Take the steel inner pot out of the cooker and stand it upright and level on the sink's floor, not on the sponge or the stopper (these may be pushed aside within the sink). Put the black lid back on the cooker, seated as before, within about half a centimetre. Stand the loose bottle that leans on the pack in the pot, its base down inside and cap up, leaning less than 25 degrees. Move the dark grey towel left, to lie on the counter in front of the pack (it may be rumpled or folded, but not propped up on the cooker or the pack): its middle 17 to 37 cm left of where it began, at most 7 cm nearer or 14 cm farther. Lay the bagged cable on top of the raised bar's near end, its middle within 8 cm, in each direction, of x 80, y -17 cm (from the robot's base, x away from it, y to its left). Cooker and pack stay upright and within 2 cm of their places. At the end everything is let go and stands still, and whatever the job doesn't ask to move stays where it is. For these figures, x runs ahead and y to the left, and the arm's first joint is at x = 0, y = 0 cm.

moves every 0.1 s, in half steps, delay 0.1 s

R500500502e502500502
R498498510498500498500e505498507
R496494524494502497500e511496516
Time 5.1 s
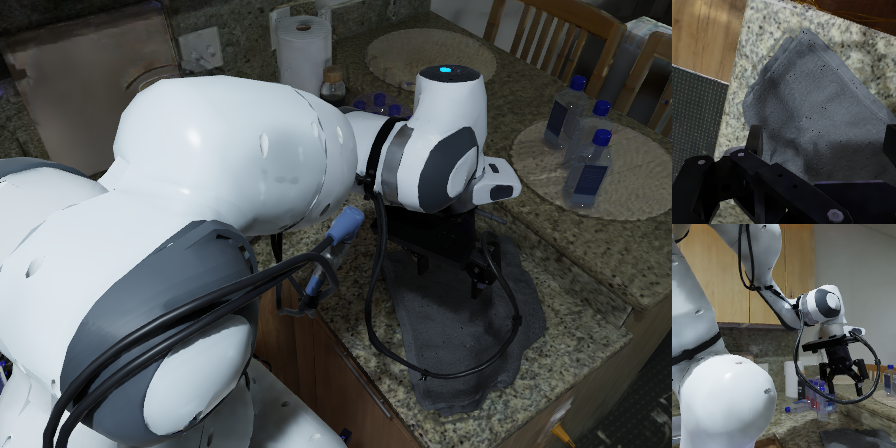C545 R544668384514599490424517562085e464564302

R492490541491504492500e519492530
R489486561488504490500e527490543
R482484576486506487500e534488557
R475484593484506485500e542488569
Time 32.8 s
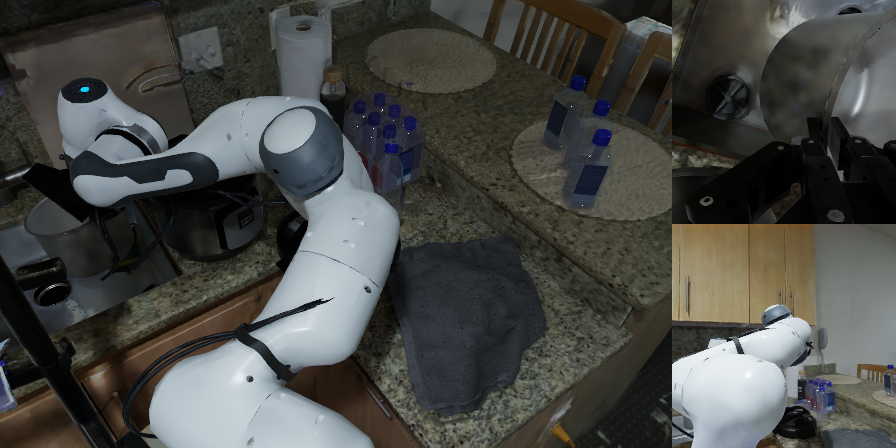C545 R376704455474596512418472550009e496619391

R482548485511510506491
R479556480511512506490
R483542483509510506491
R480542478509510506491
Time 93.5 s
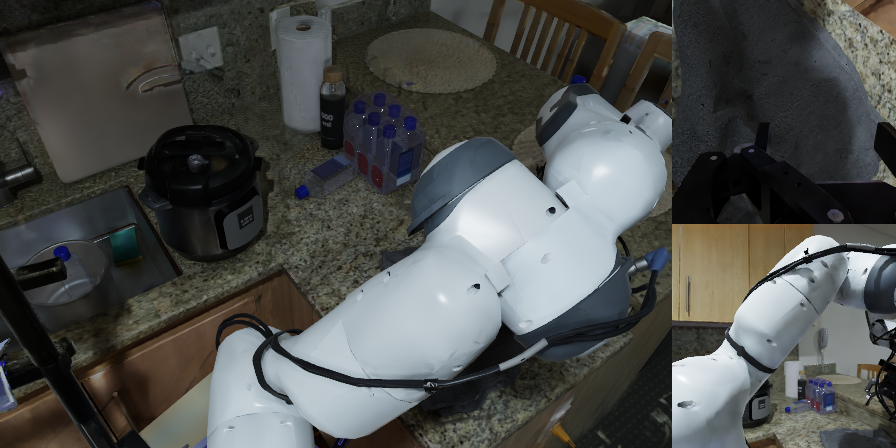C545 R577693415447584489425460552075e542594336

R549522399536496513500e501480441
R542520404537496511500e498480443
R539518409535498508500e496482446
R533516417533498506500e493482450
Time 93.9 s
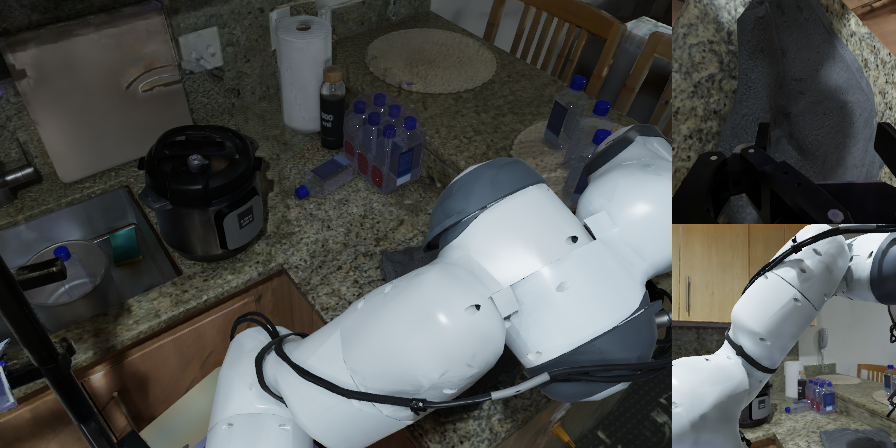C545 R587696398441581500427446542075e544593327

R528516424532500504500e492482456
R522514433530500501500e489482459
R517514440527502499500e488482463
R512512447525502498500e488482467
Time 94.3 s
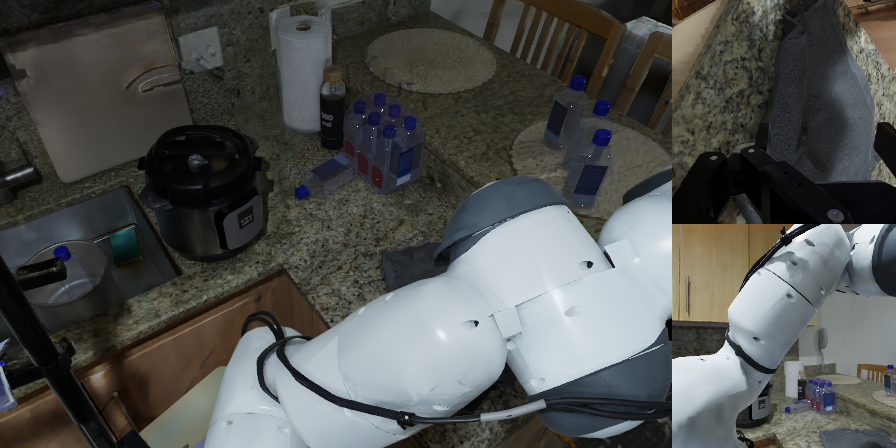C545 R593698385438578510428439532075e544593320

R508510457523502498500e487482473
R504508466519504497500e488484477
R502508478514504499500e489486484
R498506489511504498500e490486490
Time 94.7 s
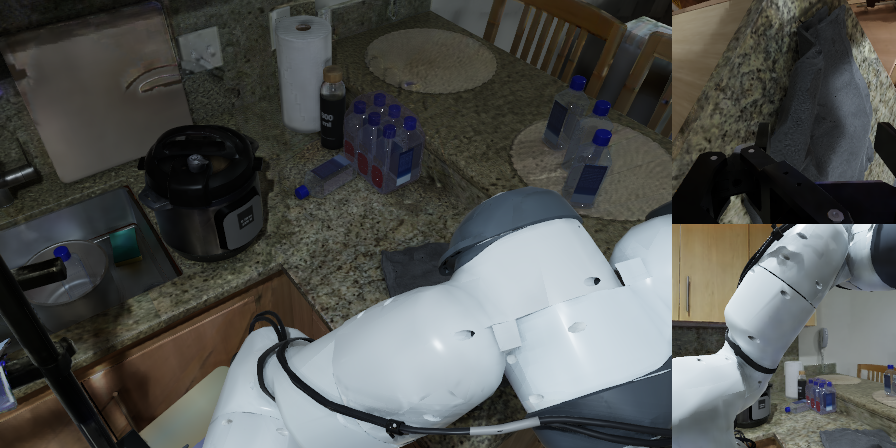C545 R596698377438577516428436526075e544592316

R494506499509504497500e489488494
R493506505507504497500
R493504507507504497500
R493504507506506499500
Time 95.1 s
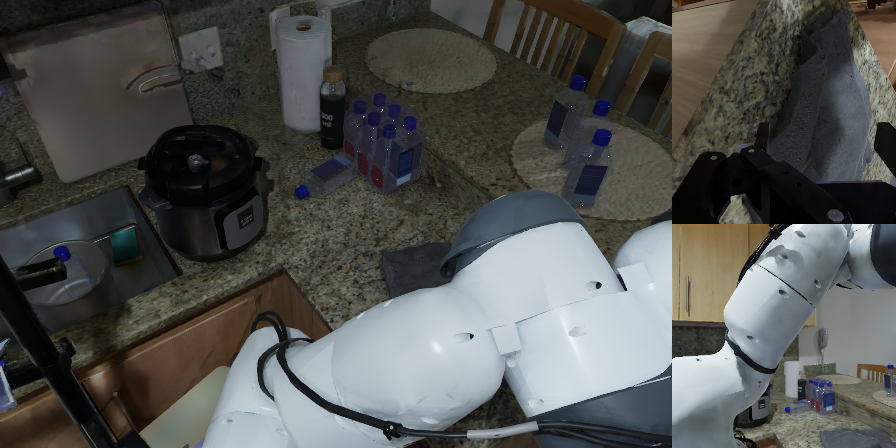C545 R596699375438576517427436524075e544592315

R493504507504506499500
R493504503504504499500
R496504499
hold
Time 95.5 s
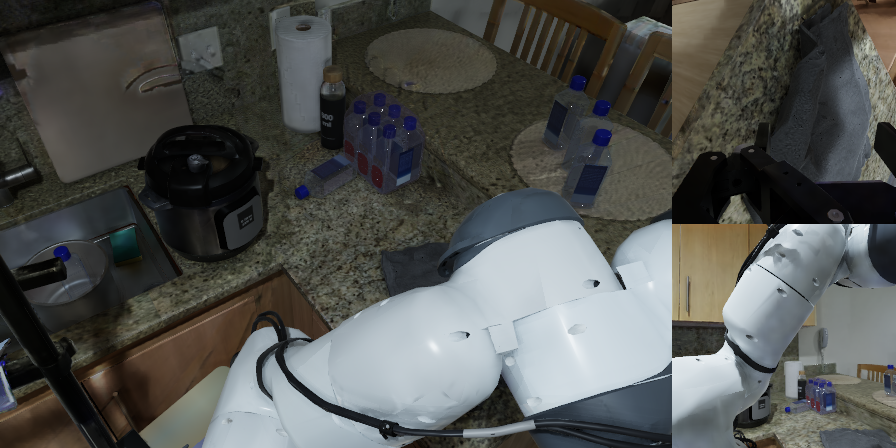C545 R596699376439576520428435524075e543591315

hold
hold
hold
hold
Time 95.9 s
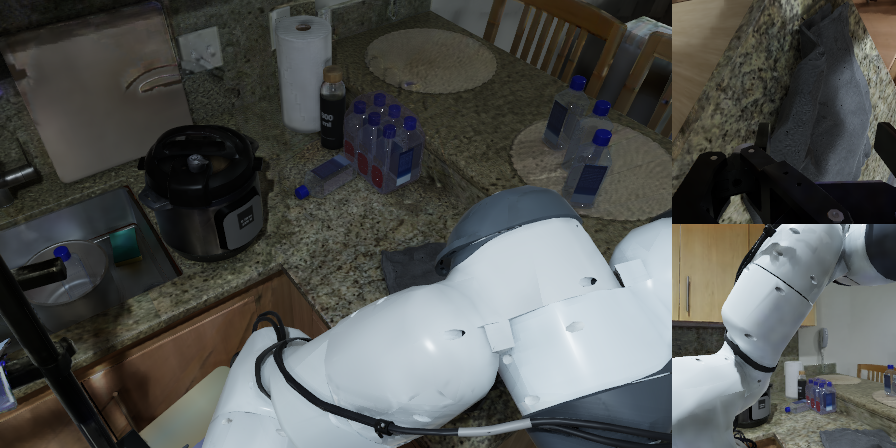C545 R595699375439576521427436524075e543591315

hold
R493510505
R484520507
R467540514
R451558522
R449556521
R443562524
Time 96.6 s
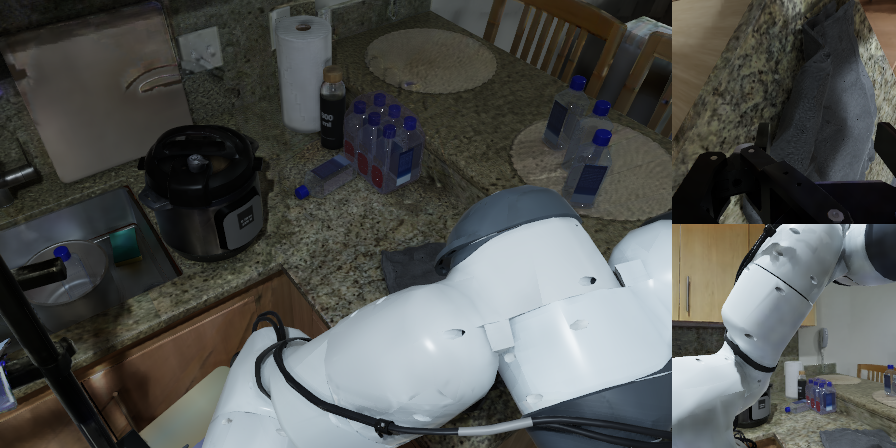C545 R590706377439576521428435524075e543591315

R443564524
R449554521
R451552522
R458548521
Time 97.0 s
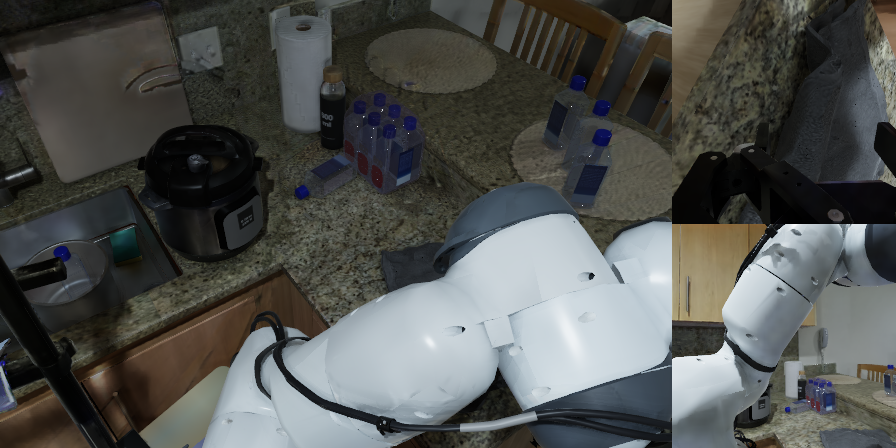C545 R583714379439576520428436525075e543591316

R464544522
R472534519
R476530520
R482526519
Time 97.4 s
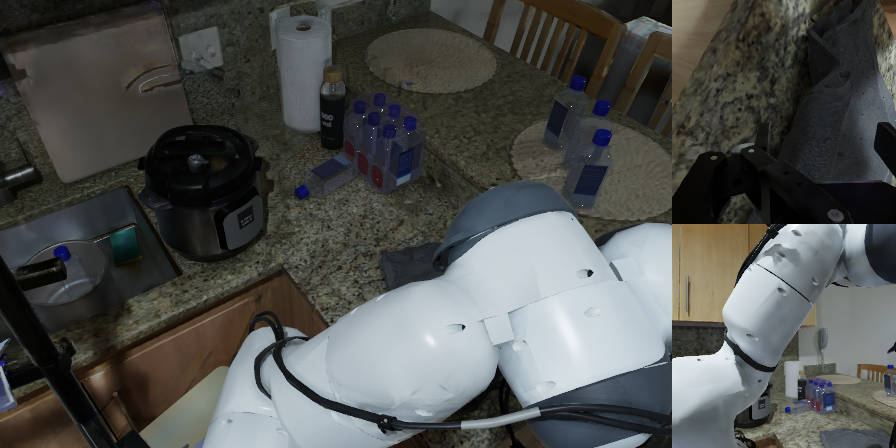C545 R578720380439577520427436525075e543591316

R484526520
R486524520
R488524522
R490520521
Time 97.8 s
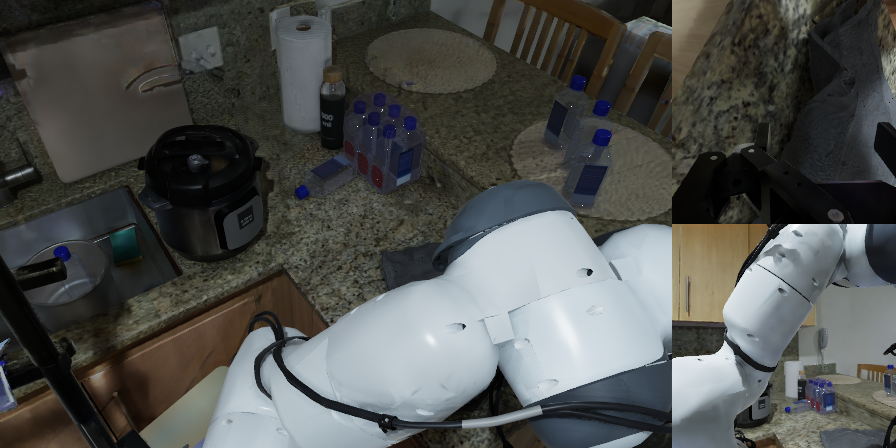C545 R575723381439577520427436525075e543591317

R490520521
R490520521
R492518521
R496514520
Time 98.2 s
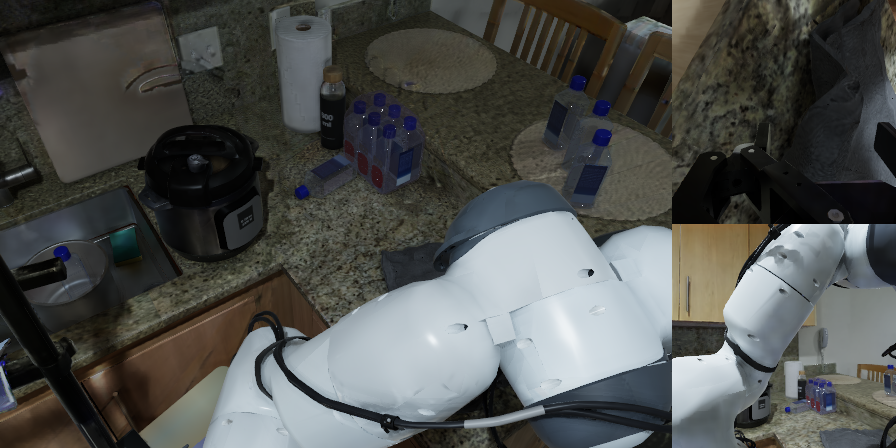C545 R574724381439577520427436525075e543591317

R499510518
R501508518
R501508518
R501508518
R501508516
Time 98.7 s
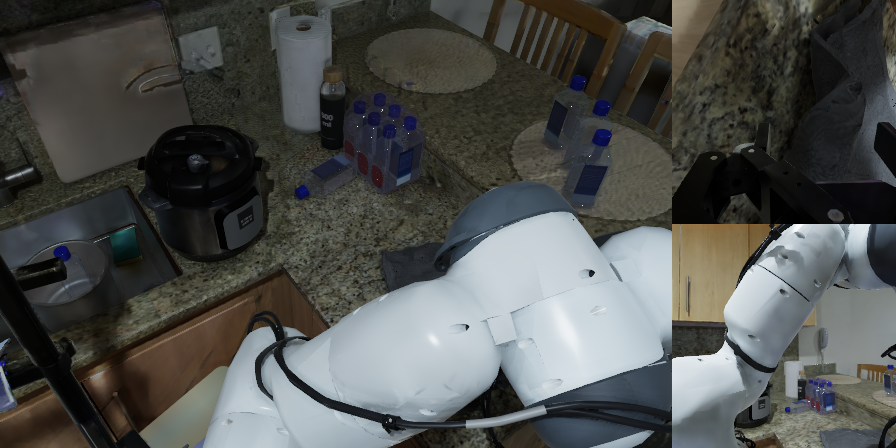C545 R573725381439577520427436525075e544591317

R503506515
R506502511
R507500507
R504498503
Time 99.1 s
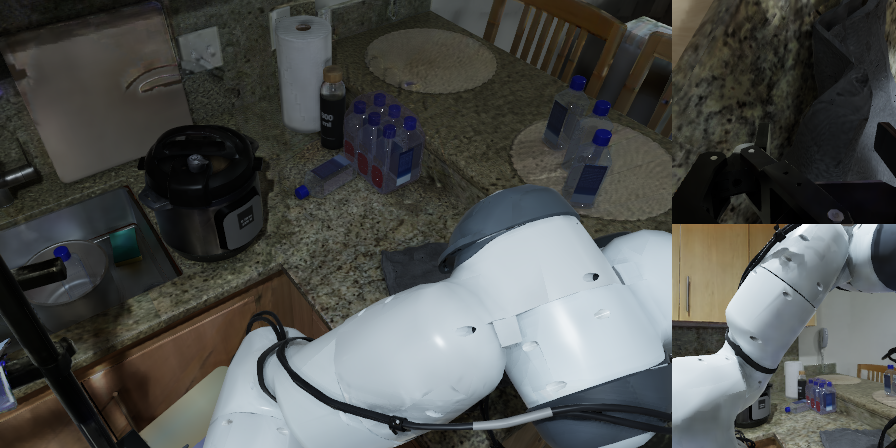C545 R573726384439576521427436524075e545593317

hold
R499496496
R499496496
R497496495
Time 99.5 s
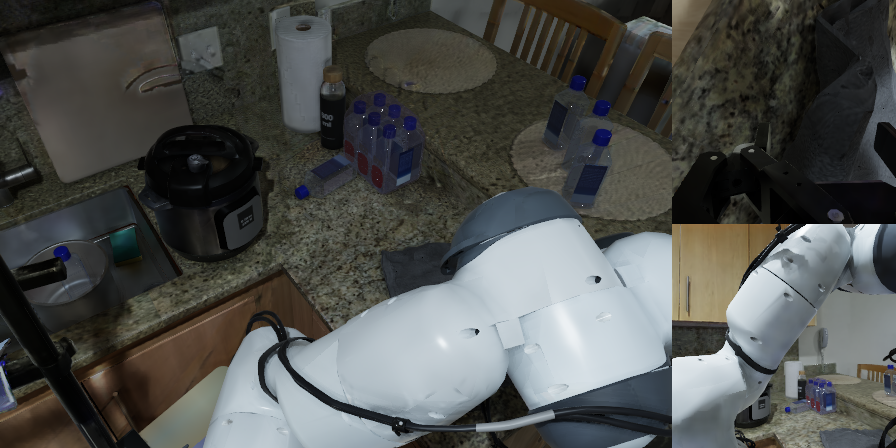C545 R574726384439576521427436524075e545593317

R497496495
R497496495
R497496495
R497496495
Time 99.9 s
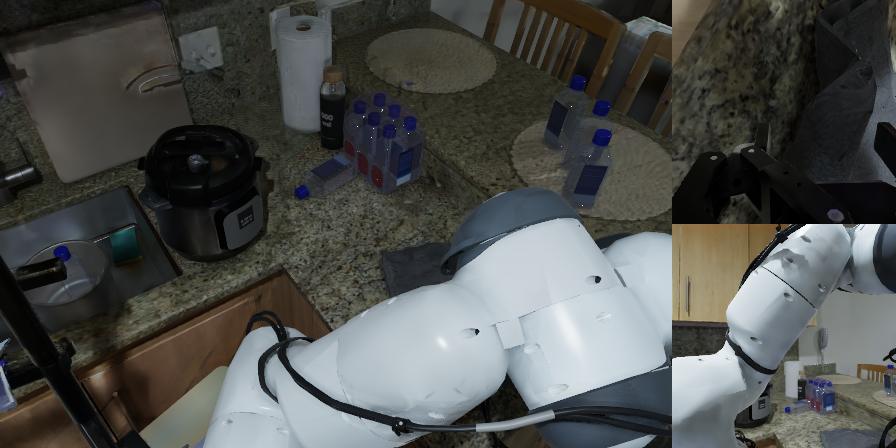C545 R574726384439576521427435524075e545593317

R499498496
R501498496
R501498496
hold
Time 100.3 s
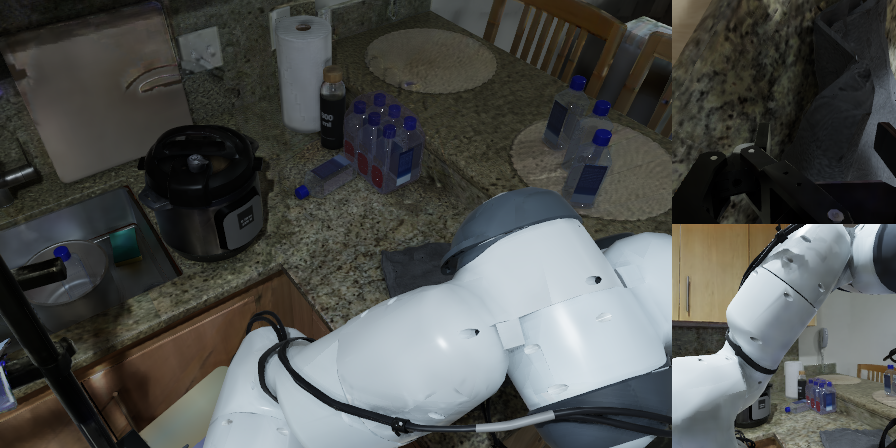C545 R574726384439576521428435524075e545593317

hold
hold
hold
hold
hold
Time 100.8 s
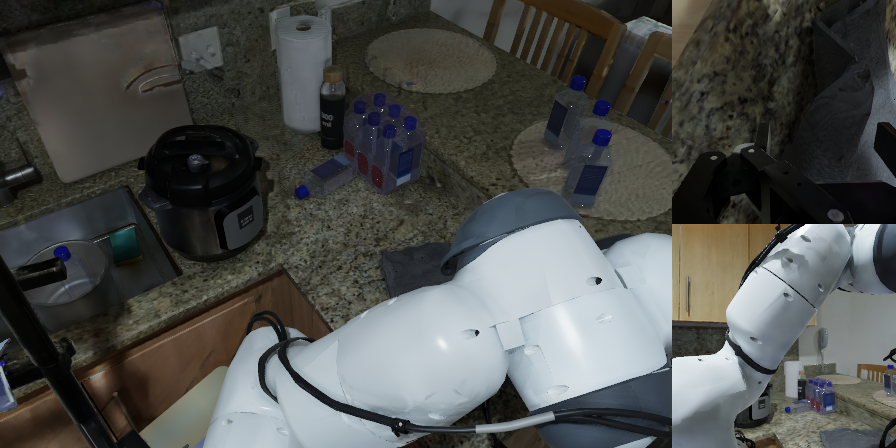C545 R574726384439576521428435524075e545593317

hold
hold
hold
hold
hold
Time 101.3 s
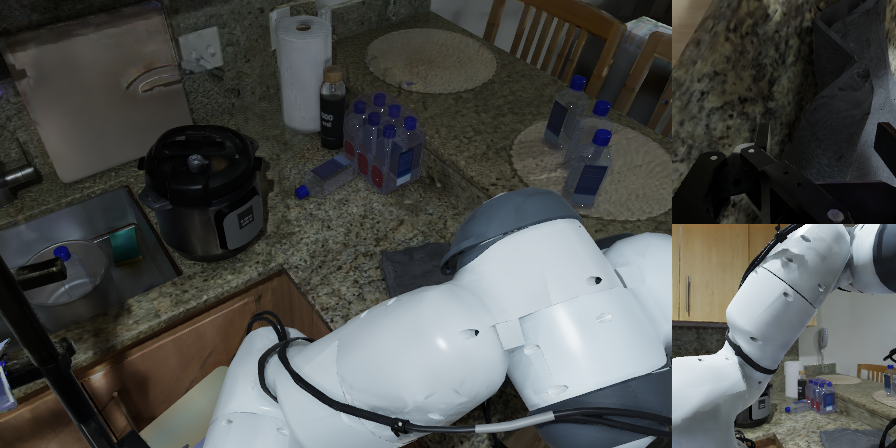C545 R574726384439576521428435524075e545593317

hold
hold
hold
hold
hold
